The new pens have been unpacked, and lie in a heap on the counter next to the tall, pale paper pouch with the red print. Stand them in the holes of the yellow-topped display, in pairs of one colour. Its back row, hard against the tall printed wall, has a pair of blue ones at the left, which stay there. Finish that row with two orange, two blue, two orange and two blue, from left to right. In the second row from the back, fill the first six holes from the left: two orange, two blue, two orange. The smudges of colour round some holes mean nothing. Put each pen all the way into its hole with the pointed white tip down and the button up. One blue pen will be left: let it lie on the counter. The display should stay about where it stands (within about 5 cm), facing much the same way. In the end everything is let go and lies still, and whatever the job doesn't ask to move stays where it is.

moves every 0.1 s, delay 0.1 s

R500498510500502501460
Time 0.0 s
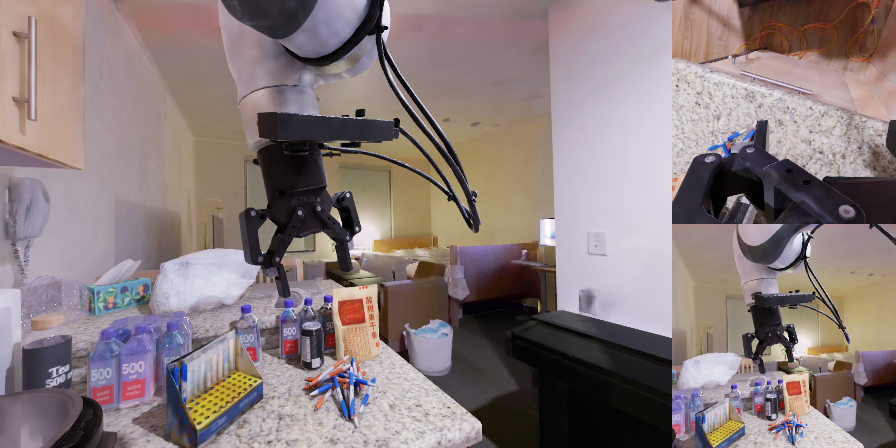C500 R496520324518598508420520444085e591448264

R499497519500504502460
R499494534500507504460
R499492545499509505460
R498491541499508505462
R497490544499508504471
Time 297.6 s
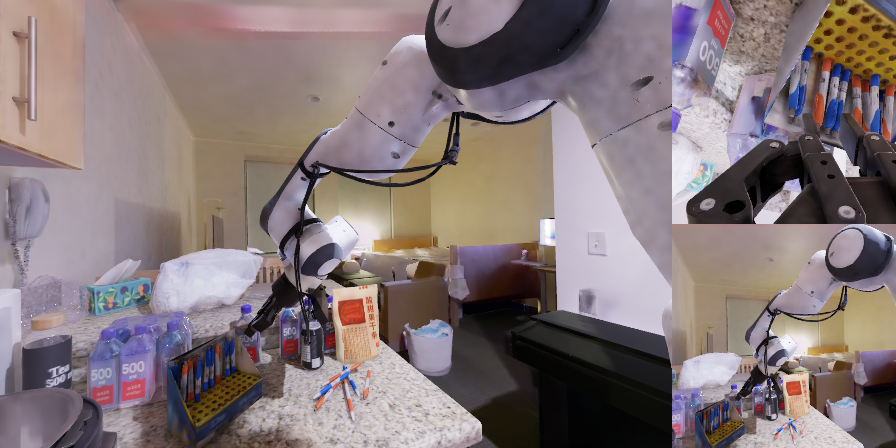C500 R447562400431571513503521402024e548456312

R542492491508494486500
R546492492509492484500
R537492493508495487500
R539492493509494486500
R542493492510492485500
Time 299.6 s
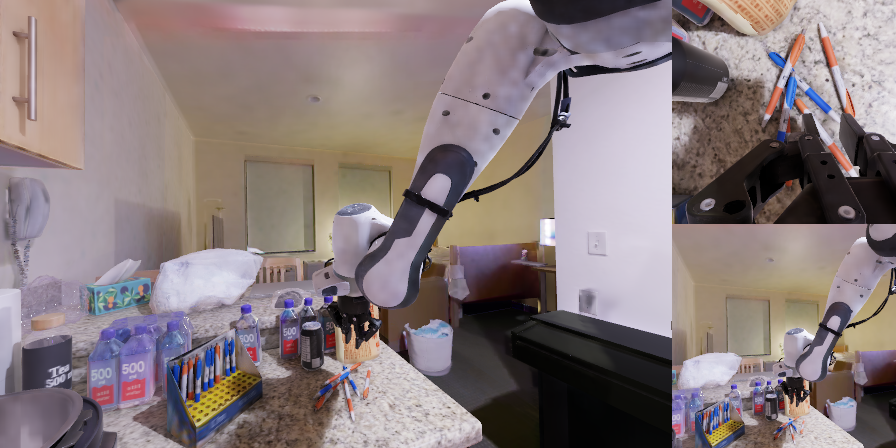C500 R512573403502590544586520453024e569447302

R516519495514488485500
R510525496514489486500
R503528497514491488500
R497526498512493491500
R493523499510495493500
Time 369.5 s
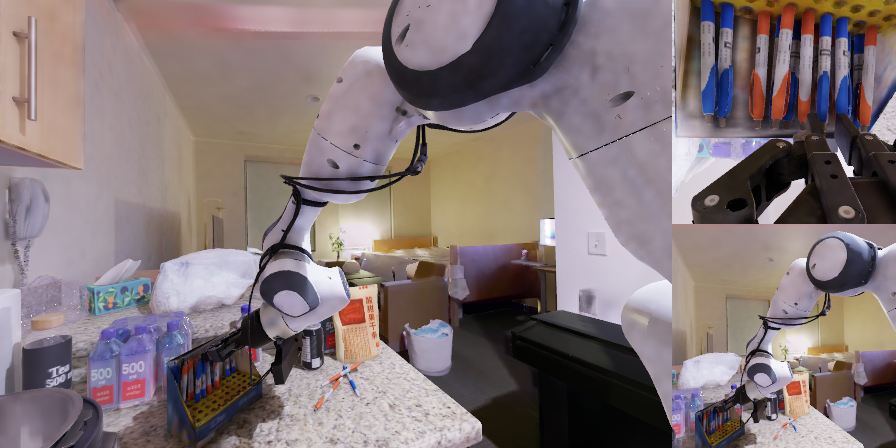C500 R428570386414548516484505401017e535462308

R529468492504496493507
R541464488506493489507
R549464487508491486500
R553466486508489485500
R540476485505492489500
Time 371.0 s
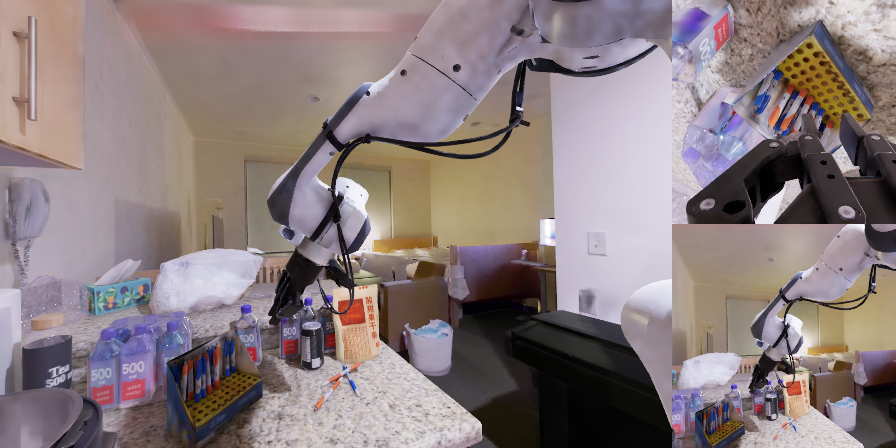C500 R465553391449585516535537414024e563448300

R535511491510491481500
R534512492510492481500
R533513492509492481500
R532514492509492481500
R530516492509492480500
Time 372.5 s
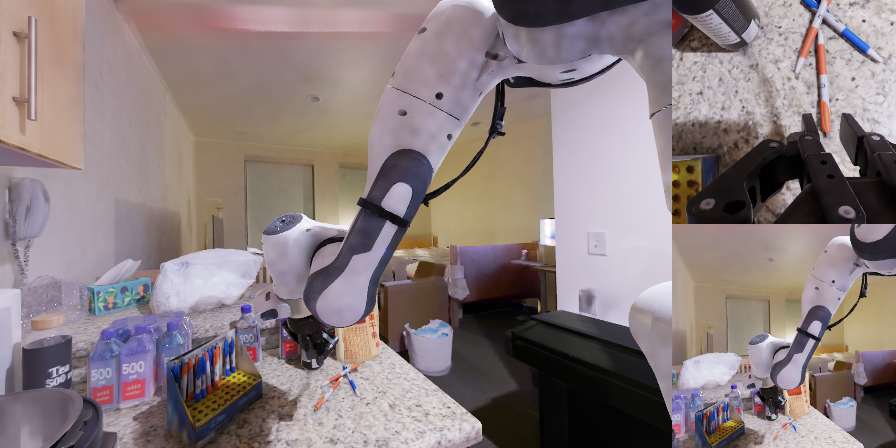C500 R489576392510587547584518449024e557450302

R503522503506501487500
R503516504506501489500
R504512503505501490500
R506511502505501491500
R506511501505501492500
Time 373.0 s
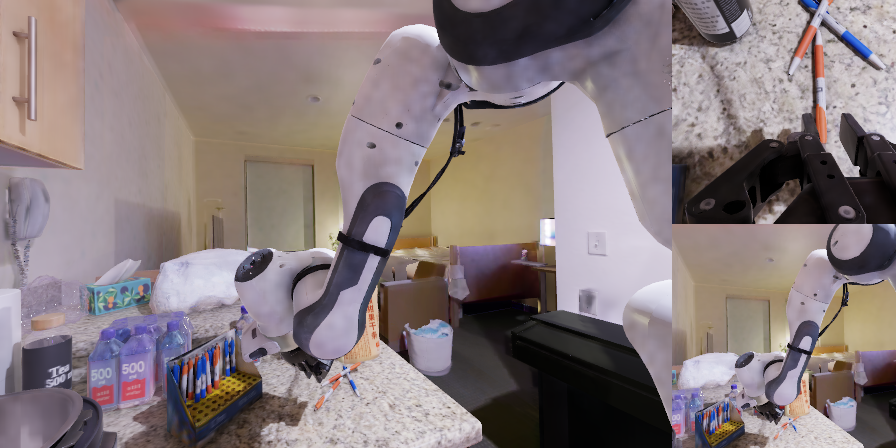C500 R489586392523581554588507454024e545455305

R506510500504502492500
R506509500504502493500
R505508501504502493500
R506508501504502493500
R506505500504502494500e493505504
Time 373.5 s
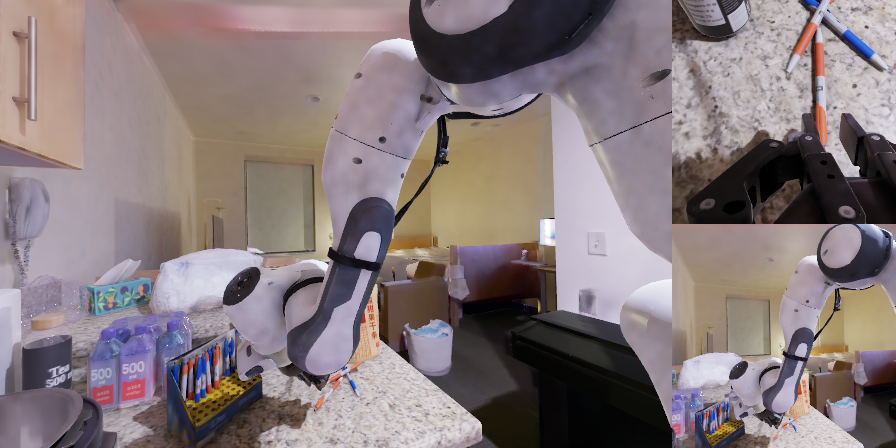C500 R489591392527577557589502455024e540458306

R506502500503502495500e497503504
R506500500503502497500
R507498501502503498500
R508498501502503498500
R508498501501503498500
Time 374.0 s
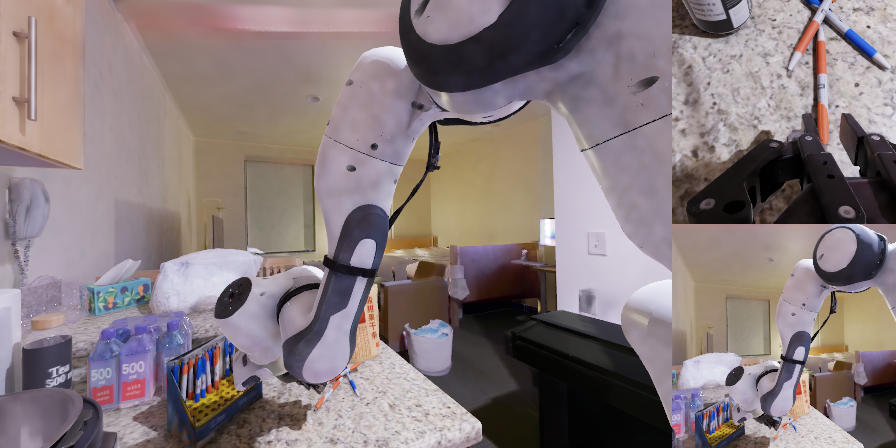C500 R488592392529575559589500455024e538459306

R506498500
R504499500
R502499499
hold
hold
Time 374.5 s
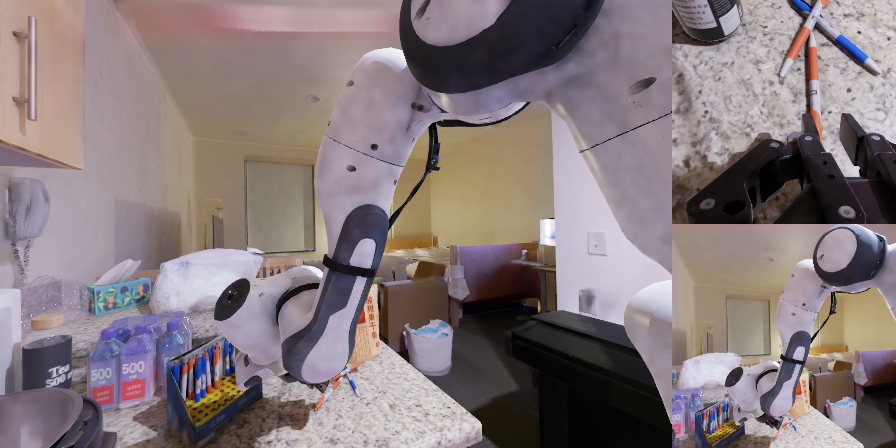C500 R490592393532574559588499453024e538460307

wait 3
R500508501
R500515502
R500516502
R500521502
R498522503
R496519504
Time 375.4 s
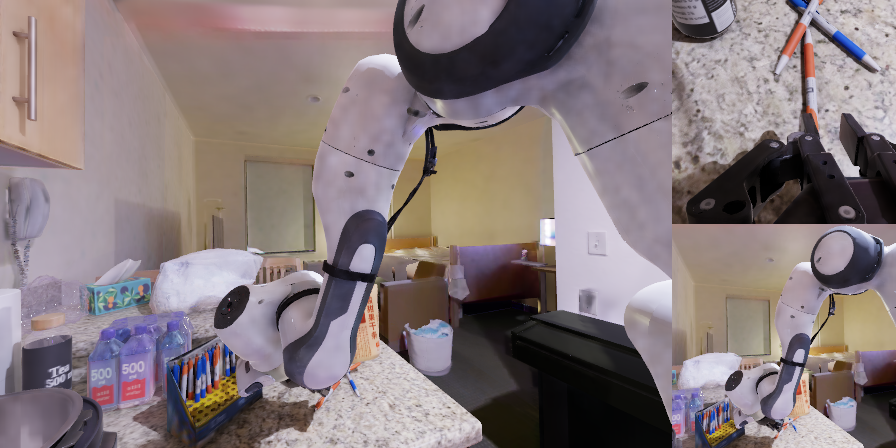C500 R491594392533574559588499453024e537460307

R496519504
R495517505
R495515504
R496515504
R496514504
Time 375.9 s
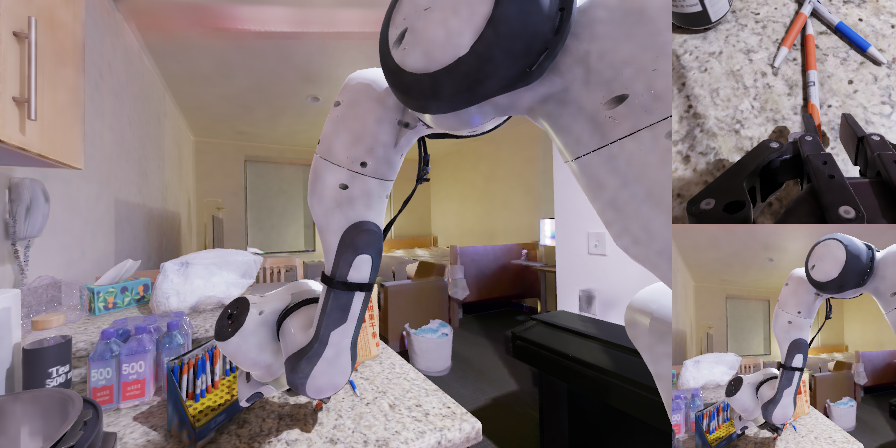C500 R491598393534573559588498452024e534463308

R496514504
R496513504
R496512504
R496512504
R496511503
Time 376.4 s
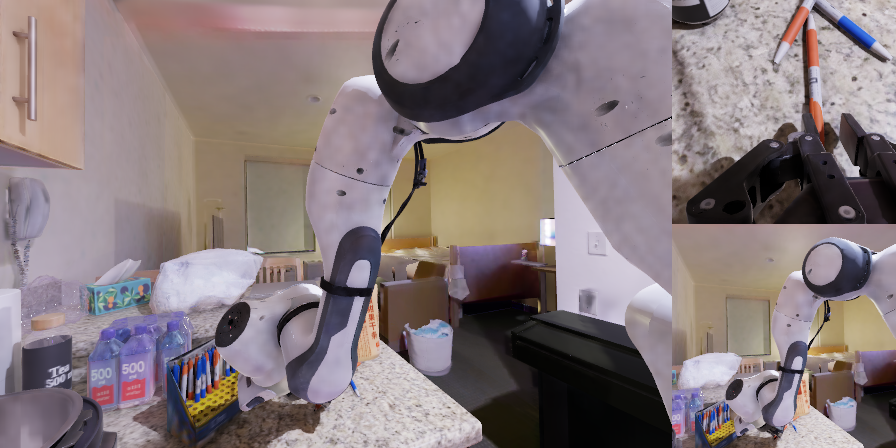C500 R491600393533573559588498452024e533464309

R496510503
R496508503
R496507503
R497506503
R499504503
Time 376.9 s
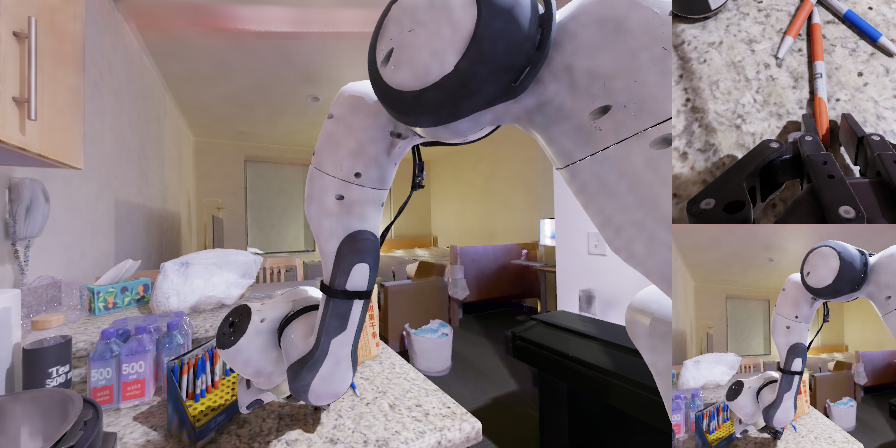C500 R491602394532574559588499453024e532465310

R499502501
R500502500
R500502499
R501502499
R501502499
R501502499
R501502499
R501502499
R501502499
R501502499
R501503499500500500476
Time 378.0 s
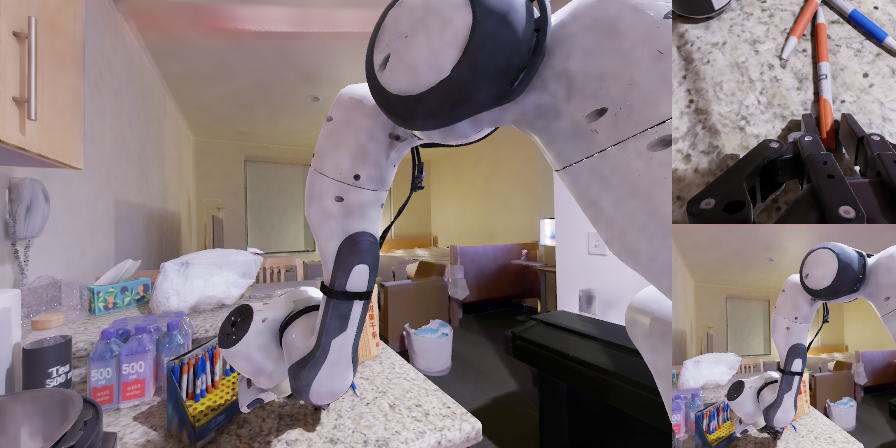C500 R490602394532574559588499453024e532465310

R501503499500500500476
R501502499500500500480
R502499497500501500489
R500498494500501500490
R498497490500501500490
R495495483
R491493477
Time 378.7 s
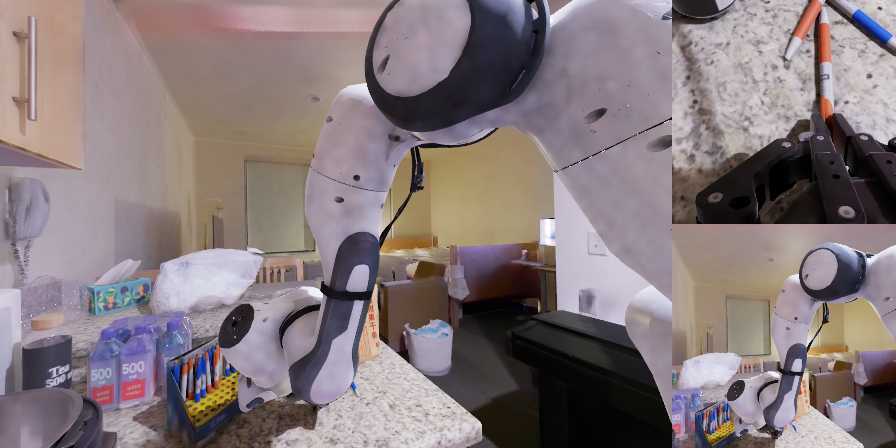C500 R490602395531574559589500454011e532465310

R488487470
R487481466
R491469469
R496458474
R503443485500504502490
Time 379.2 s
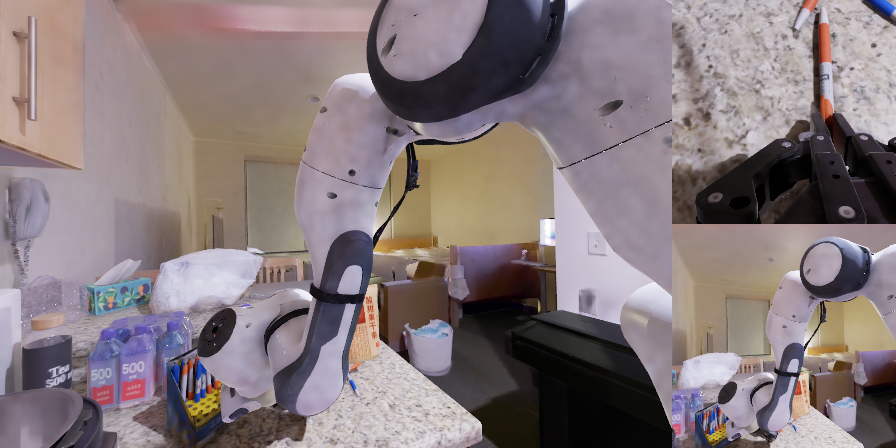C500 R484601388529574560589501455011e532464307

R509432493499506505490
R514426500499509511490
R517423504498512515490
R521425507497514518490
R521429508496515520490
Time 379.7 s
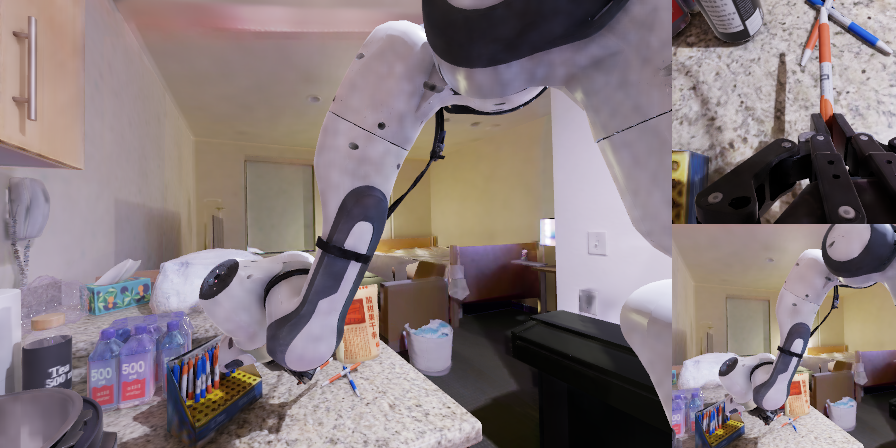C500 R482585389526576559585511449011e541457304

R519433507496515521490
R517437506495515522490
R513455500496510516490
R510471494496505509490
R508485488497501504490
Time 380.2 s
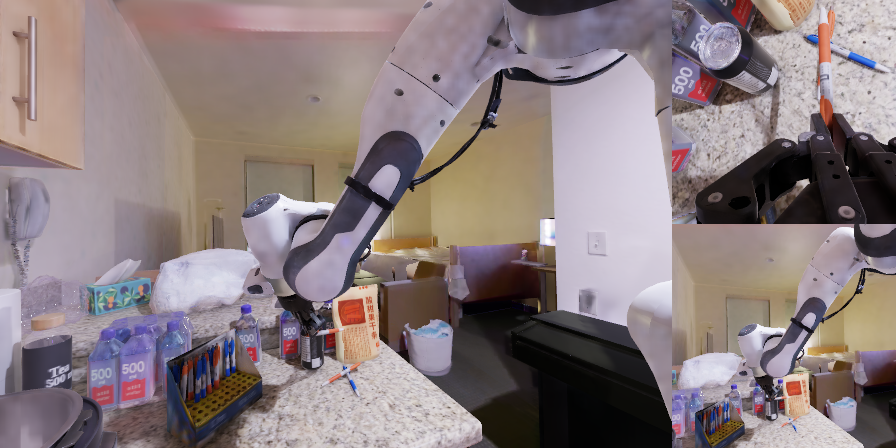C500 R486562397517583554567530433011e558449301

R505492487497500502490
R505493488497500501490
R504492489497500501490
R504491491
R504492493
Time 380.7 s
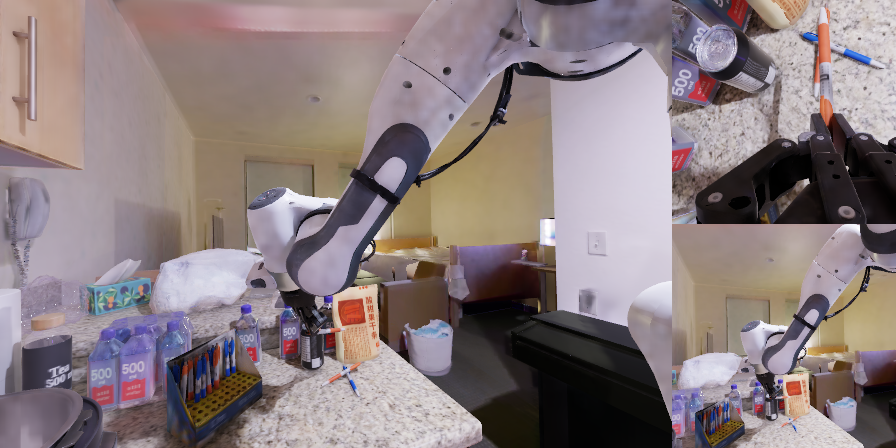C500 R487561396515584552566531431011e560448300

R505494496
R505497498
R504500500
R501501501
R500502502
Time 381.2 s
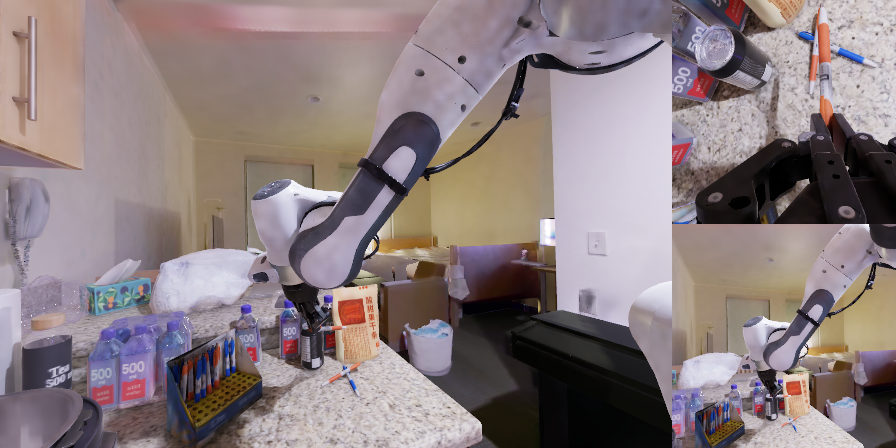C500 R488559394514585551566530431011e563448299

R499501502
R498501502
R498501502
R498501502
R498501502
R498501502
R498501502
R498501502
R498500502
R498500502
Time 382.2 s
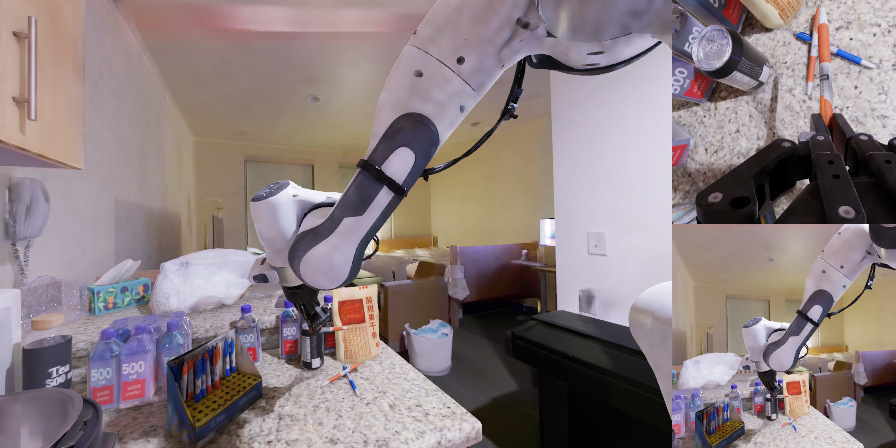C500 R488560394515585551566530431011e563448299

R499499502
hold
hold
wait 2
R492495496496502508490
R483490492493505515490
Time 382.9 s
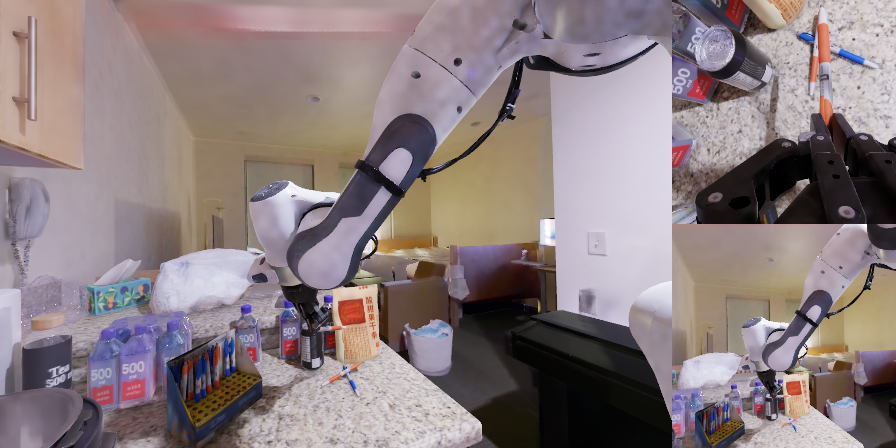C500 R488559394515585551566530431011e563448299

R475485491490506520490
R473481491489506523490
R475480491488506523490
R477480492488507523490
R479481493488507523490
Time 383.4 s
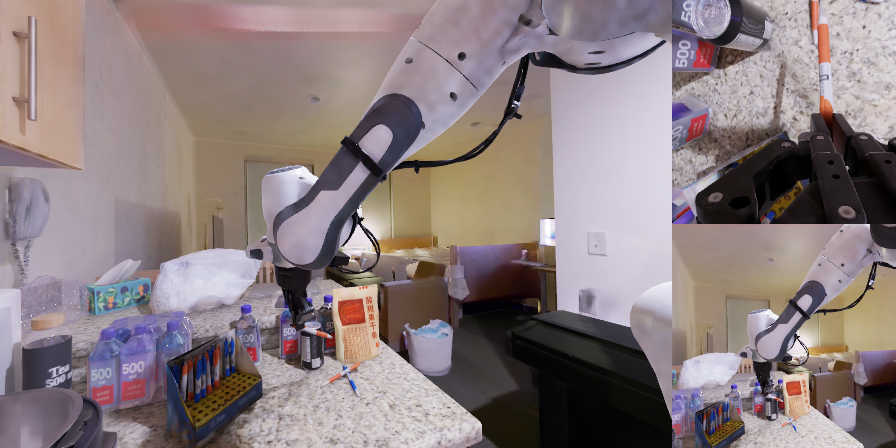C500 R478556390498593536550532420011e564447299

R479482494488508523490
R480484494488508523490
R480485495487508522490
R479487494487508522490
R478488493488508522490
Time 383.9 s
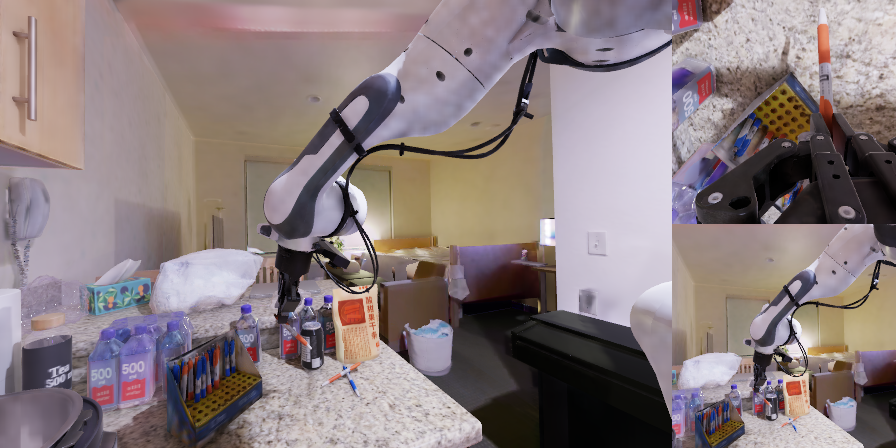C500 R469551387474595519531526409011e566447298

R476491491489509522490
R475494490489509521490
R472499486490510521490
R471503485491510521490
R468509482492511521490
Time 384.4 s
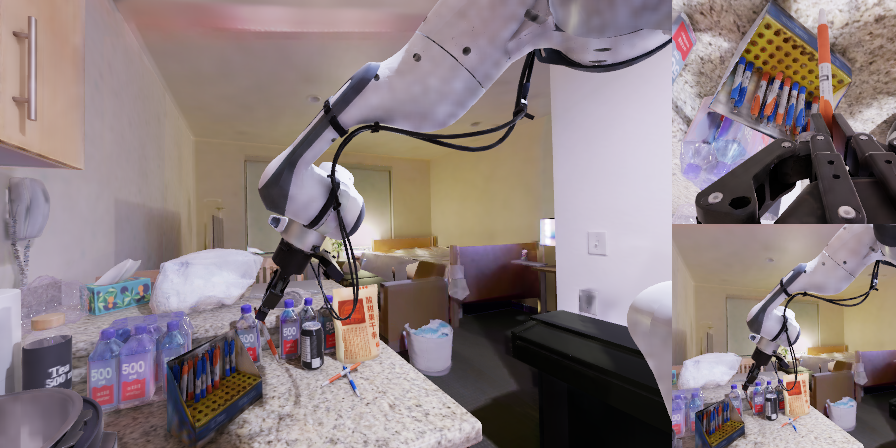C500 R458548381449586505514514402011e565447298

R468513481493512521490
R480512488497509513490
R479515492499509512490
R476515495500510514490
R480512499501509512490
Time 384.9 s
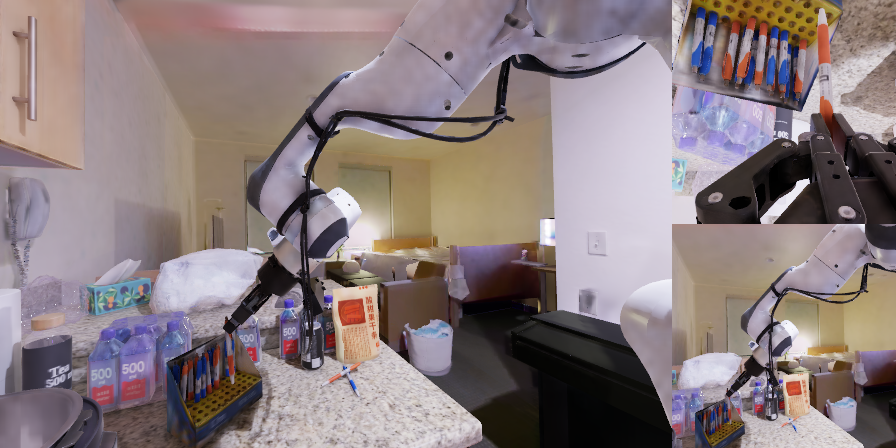C500 R446550374430572503501505400011e560448298

R480515506504508508490
R480515512505507506490
R480515514506507505490
R487513513506506502490
R491514512505504500490
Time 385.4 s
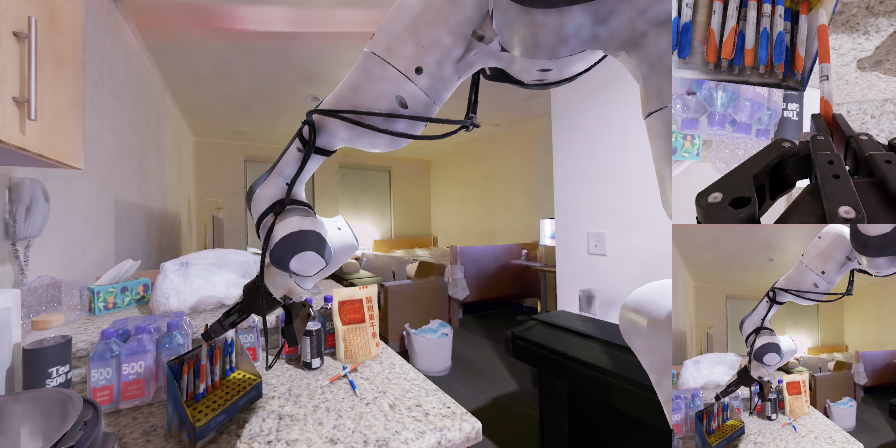C500 R435554372419558510490504401011e552451300

R494513512504503498490
R495512511503503498490
R496511510503502498490
R497511509503502497490
R498511508502502497490
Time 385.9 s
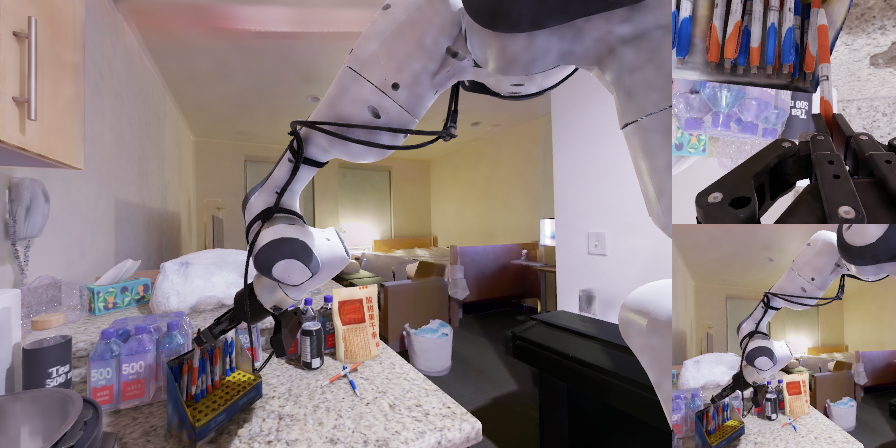C500 R431556374418555513488505401011e547454301

R499510508502502497490
R500510508502501497490
R501509507502501497490
R502508506502501497490
R504507505502501497490
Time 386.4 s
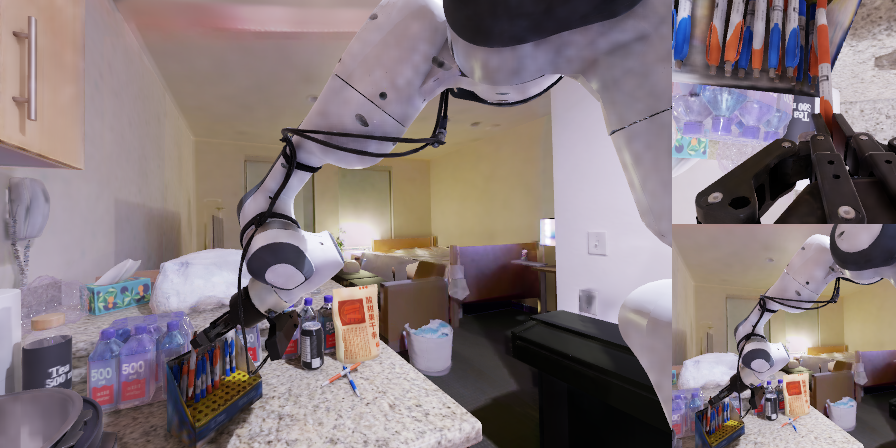C500 R428558375418556513488506401011e544455302

R505506505502501497490
R506505504502501498490
R506505504502501498490
R506505504502501498490
R506504504501501497490
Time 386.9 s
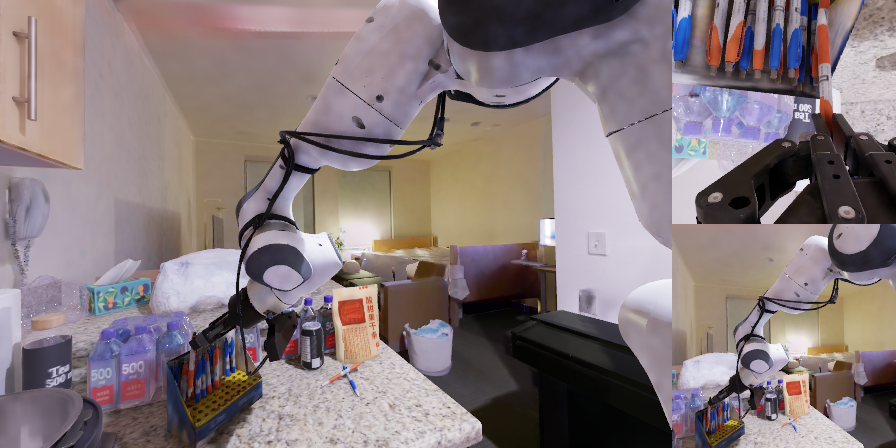C500 R428559376418556513488506401011e543455302

R506503503
R505502502
R503501500
R502501499
hold
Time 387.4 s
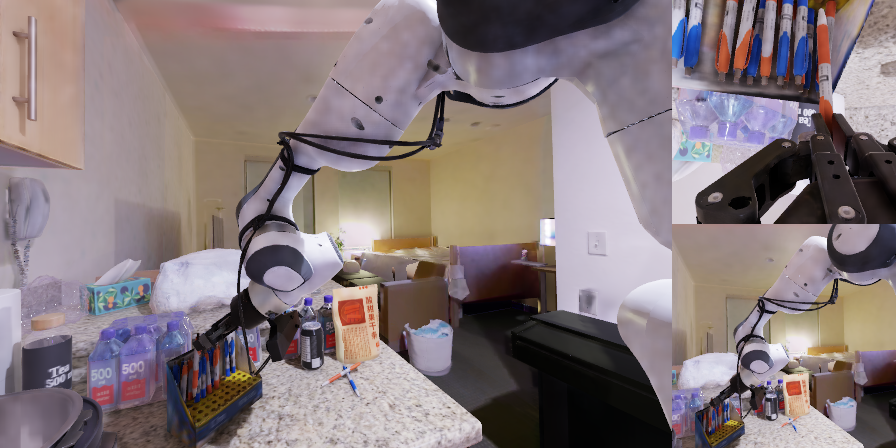C500 R429560377419557515487507401011e543456302

hold
hold
hold
hold
R497502500
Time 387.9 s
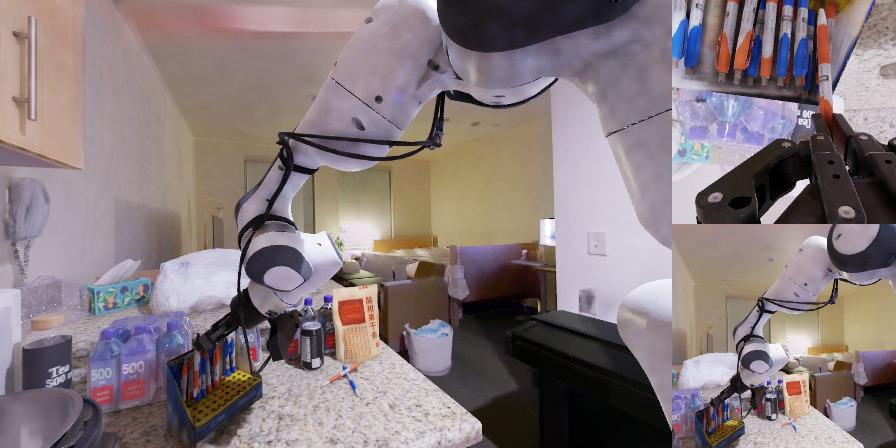C500 R429560377420558515487508401011e543456302

R494504501
R492505502
R491506503
R490507504
R490508504
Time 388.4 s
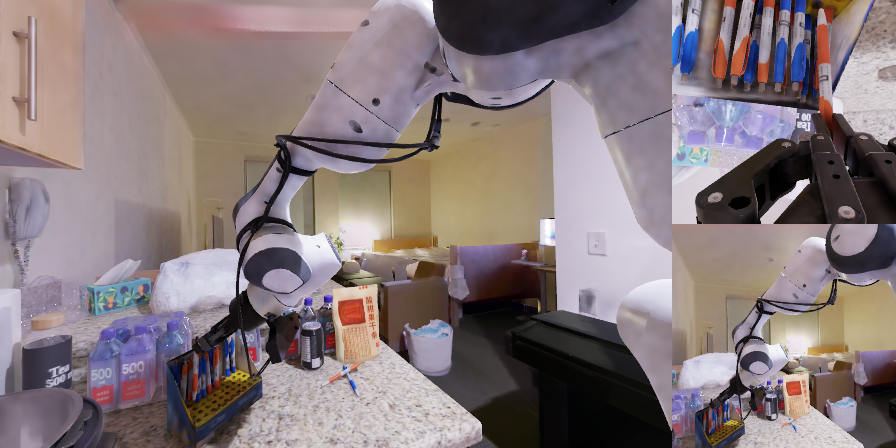C500 R429561376420558514487507401011e542456302

R490509504
R490507504
R491503504
R491500504501501503490
R492498503501501503490
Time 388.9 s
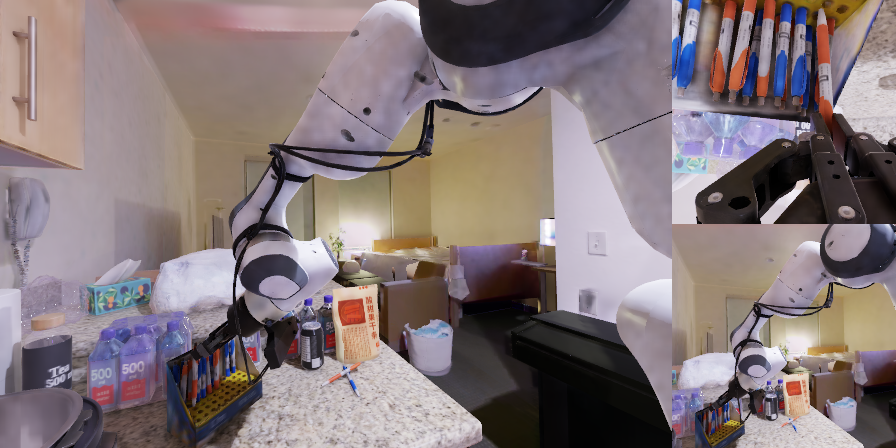C500 R428564377421559514488507401011e539458303

R493497503501501503490
R493497503
R494498503
R496500502
R498500501
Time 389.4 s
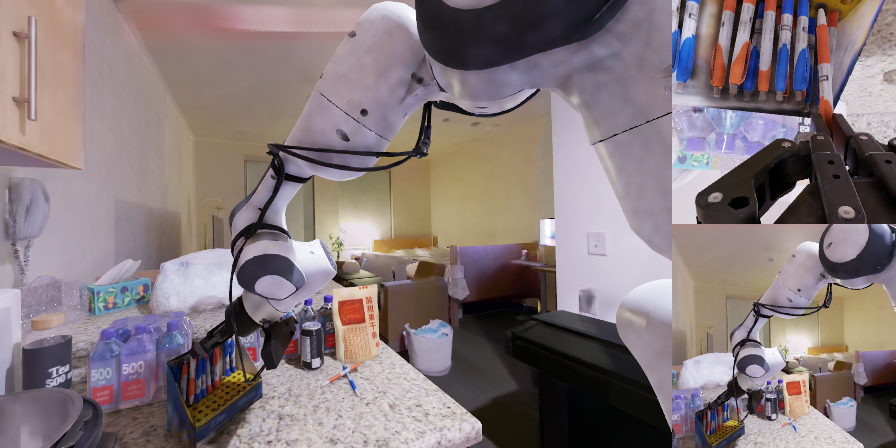C500 R426564377420558516486508401011e539458303

hold
hold
hold
R500499500
R499499500
R500499500
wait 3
R500501500
R500502500
R500503500
R500505500
R500506501
